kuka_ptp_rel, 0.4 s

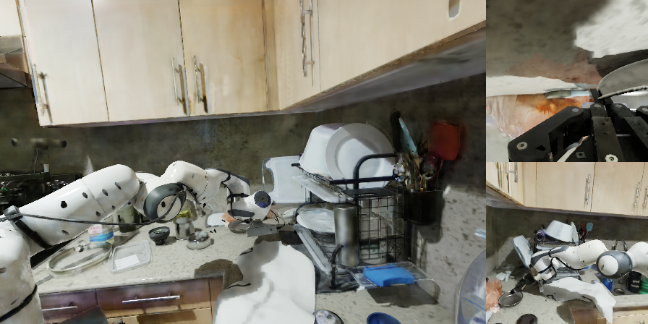R joints -2 68 11 -55 57 142 -98, 881 168 29, 46 66 -60, -82 57 1, 4. Camera 69 -657 499, 68 72 -13, 72 -69 -7

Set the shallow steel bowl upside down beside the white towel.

PTP_REL {A1 -3.29, A2 -9.69, A3 1.77, A4 -11.60, A5 4.51, A6 -1.73, A7 4.54}
GRIP(0.2)
